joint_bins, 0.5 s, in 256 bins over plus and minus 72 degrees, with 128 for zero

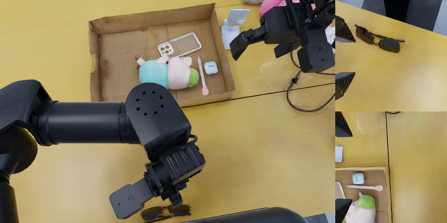R joints -93 -60 87 -85 3 -59 86, 464 -260 211, 12 8 -99, 4 99 9, 108. L joints -81 19 -93 -118 -8 -61 -93, 185 20 121, -9 -1 -100, 94 32 -9, 57. Camera 154 25 769, 33 -6 -94, -17 -99 0

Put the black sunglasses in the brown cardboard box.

128 128 128 128 128 128 128 255 125 116 111 106 109 134 134 132
